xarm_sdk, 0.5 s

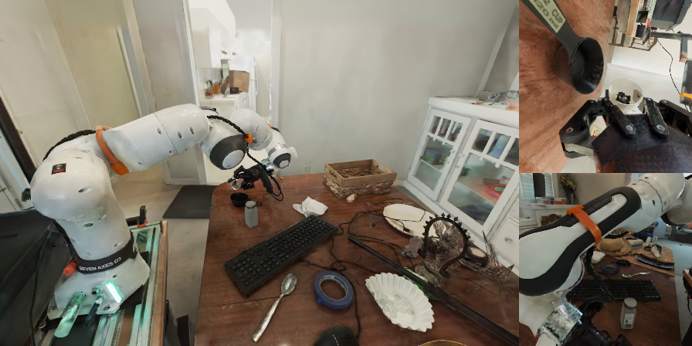R 400 407 91, -89 16 -42, -43 -8 90, 49. Camera 238 -499 609, 28 85 -45, 95 -32 -1
arm.set_servo_cartesian([399.7, 407.0, 90.7, 114.9, 8.3, -96.5])
arm.set_gripper_position(472)

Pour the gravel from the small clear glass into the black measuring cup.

arm.set_servo_cartesian([398.4, 398.9, 88.7, 118.6, 23.9, -87.5])
arm.set_gripper_position(91)
